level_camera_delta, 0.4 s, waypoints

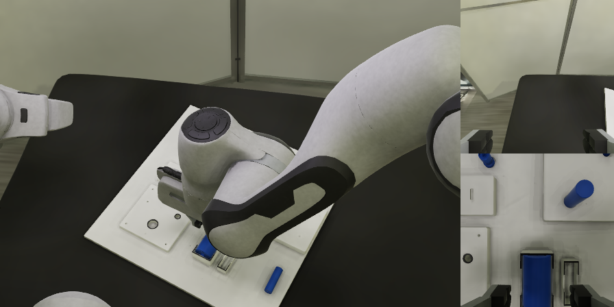R -31 886 518, 1 100 0, 88 -1 -48, 48. L -359 746 678, 7 71 70, 100 0 -9, 76. Camera 955, 0 79 61, 100 0 0

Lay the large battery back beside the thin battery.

R494520496501501501502 L500500500500500500502
